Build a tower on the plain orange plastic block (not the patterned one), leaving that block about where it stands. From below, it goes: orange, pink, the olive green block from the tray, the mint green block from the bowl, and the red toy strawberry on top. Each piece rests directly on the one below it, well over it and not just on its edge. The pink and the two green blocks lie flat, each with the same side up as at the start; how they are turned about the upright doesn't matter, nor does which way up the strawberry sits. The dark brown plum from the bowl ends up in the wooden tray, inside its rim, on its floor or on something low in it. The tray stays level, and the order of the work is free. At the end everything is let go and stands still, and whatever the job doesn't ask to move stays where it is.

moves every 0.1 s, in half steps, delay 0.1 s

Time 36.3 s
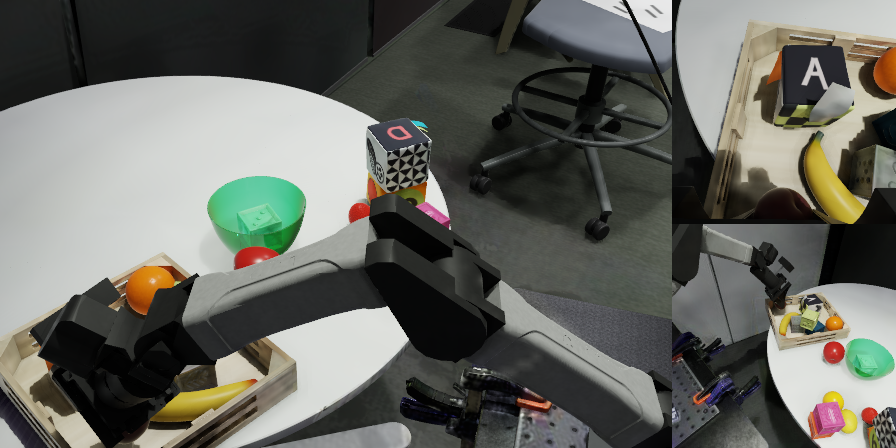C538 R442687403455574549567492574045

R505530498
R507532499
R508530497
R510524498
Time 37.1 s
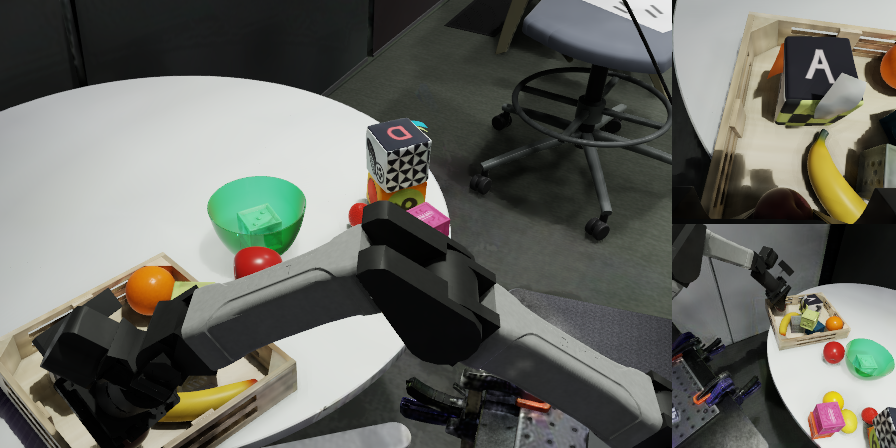C538 R442691403454574549566492574045

R510512498500496496519
R505506498499498497517
hold
hold
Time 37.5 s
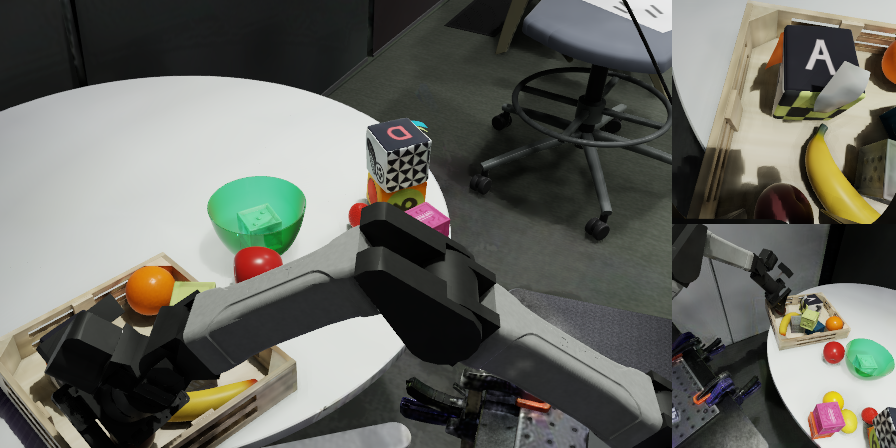C538 R443693403456575549565490575063

hold
hold
hold
hold
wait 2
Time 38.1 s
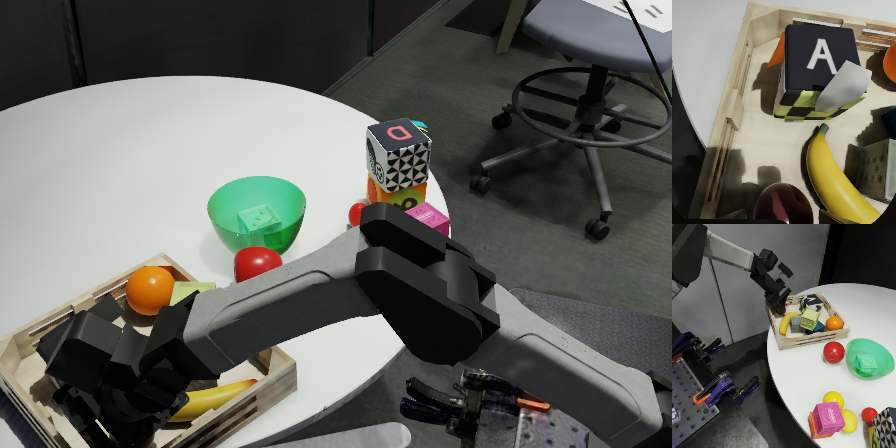C538 R443693403455575548565490575063

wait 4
R495480502
R492462503
R489432503
R488412505
R497390510499490497500
R505374516499480497500
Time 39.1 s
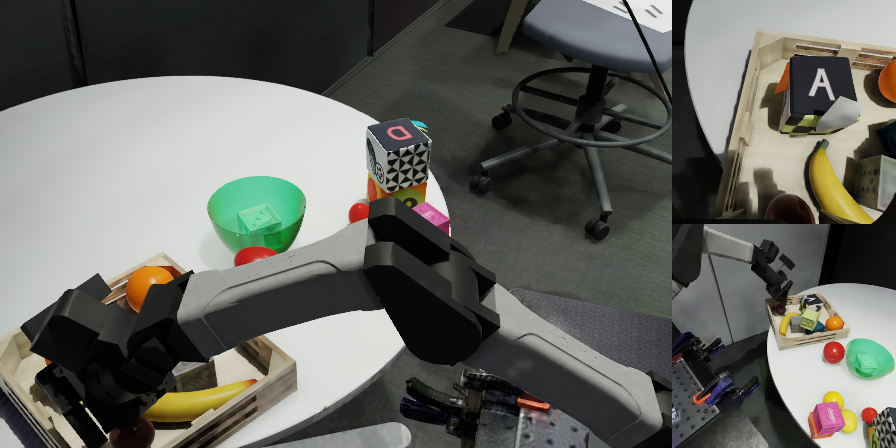C538 R438681403451573548565493576063

R530374534498466495511
R546360549499458497511
R554364560500456504506
R563386560502456505500
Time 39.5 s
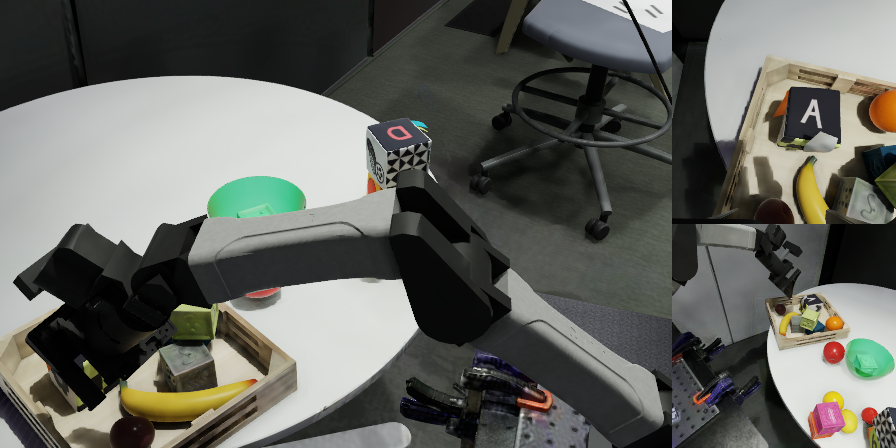C538 R442667411446575539553494585075

R560422550500458504500
R552454543500456504500
R551472540499456506500
R553472541500456509500
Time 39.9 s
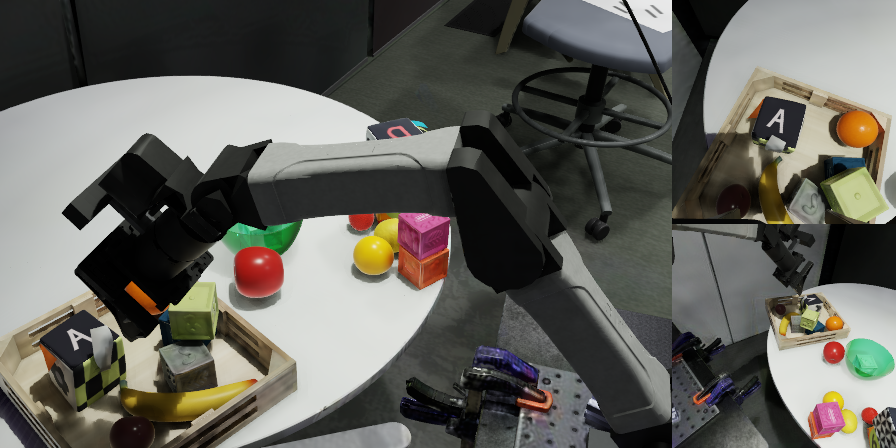C538 R452661421441576528538496593074

R551466549501458512500
R544458555502456517500
R537456554504458518500
R529472547502458517500
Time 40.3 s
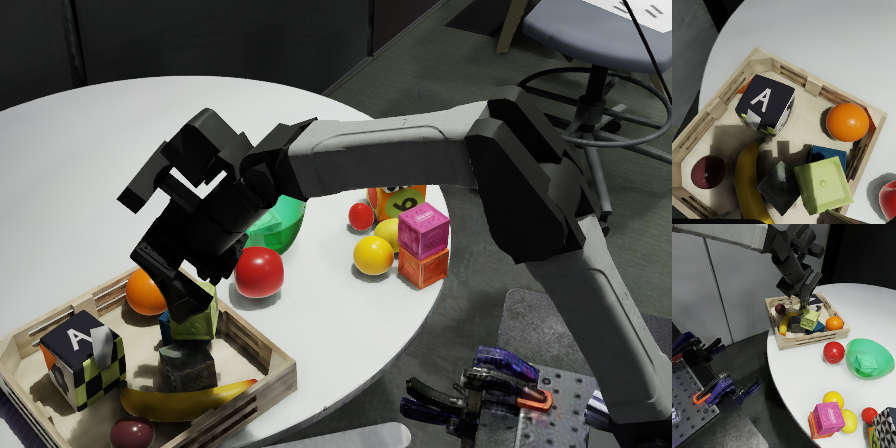C538 R462662432437576515522499598074

R520486535503462515500
R512496524502466513500
R508506515503470508500
R503512511502476505500
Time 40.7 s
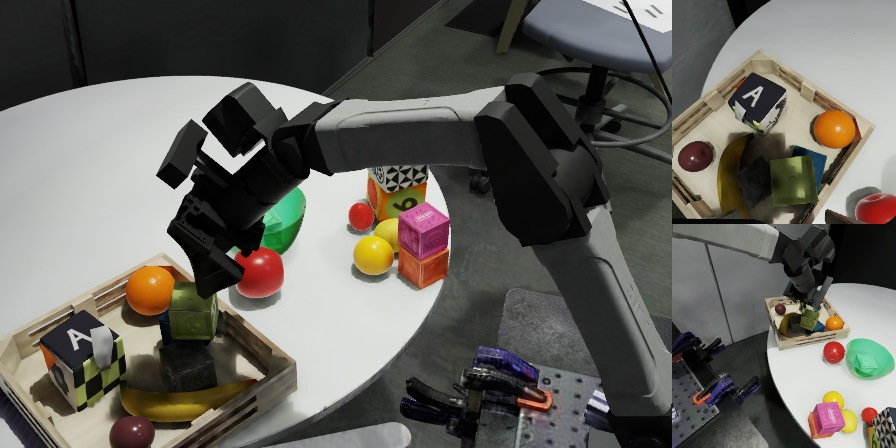C538 R465661439431572505508500600074

R502512505501482503500
R499520506499488502500
R498522508499492502500
R499522511500494500500
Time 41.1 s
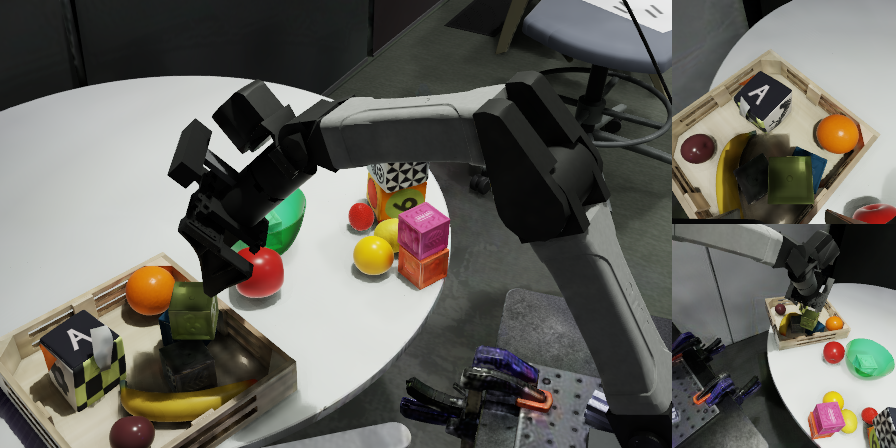C538 R466663440430571500501501600074

R499520515
R498518517502496501500
R495516518
R494510515503496504500
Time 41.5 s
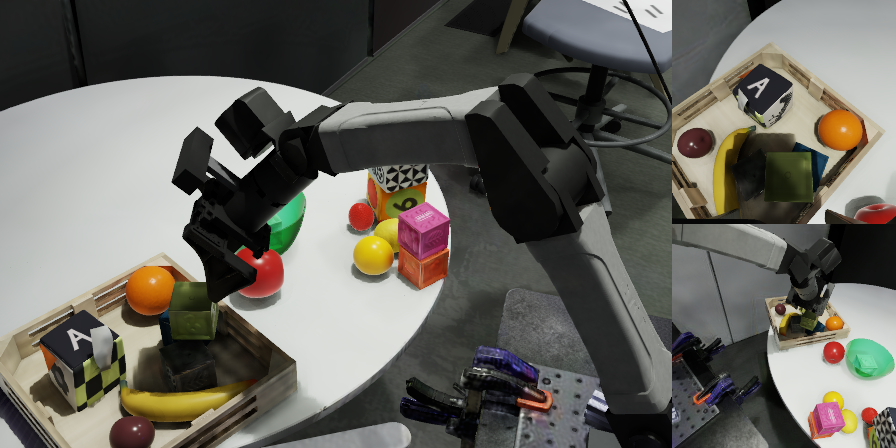C538 R467666441431572498500502600074

R493502514503496504500
R492496511504496505500
R491496509504498505500
R491496509
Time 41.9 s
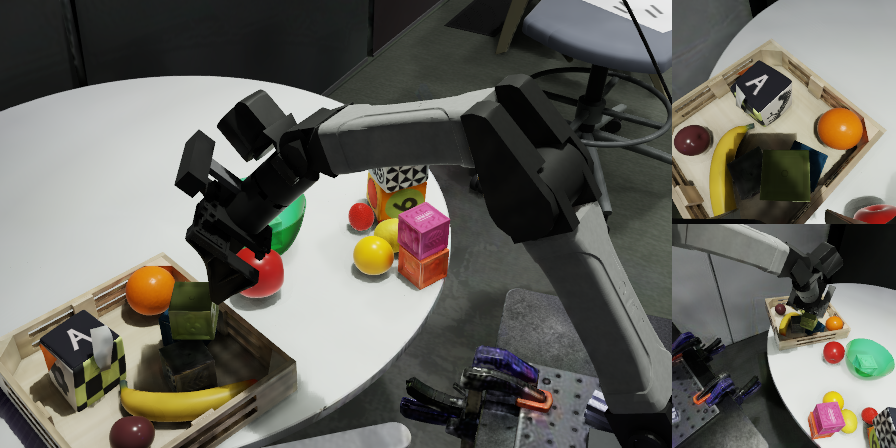C538 R467667442430572498499502600074

R492496507
R494498506
R495498504
R498500504
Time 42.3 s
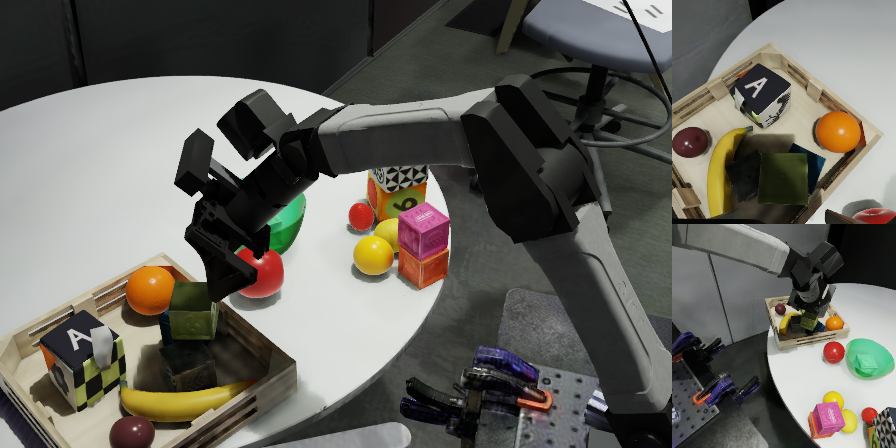C538 R466667443429571498498501600074

hold
hold
hold
hold
